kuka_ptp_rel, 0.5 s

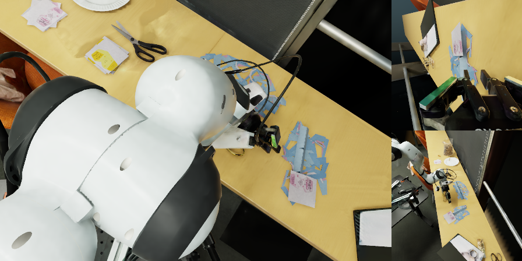R joints -35 46 -6 -101 -76 126 48, 393 -549 63, -39 -73 -55, 23 50 -83, 29. Camera 156 -197 852, 34 -16 -93, -5 -99 15

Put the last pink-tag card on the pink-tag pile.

PTP_REL {A1 -1.55, A2 0.73, A3 -1.33, A4 1.28, A5 3.29, A6 0.07, A7 -0.77}
GRIP(29.4)
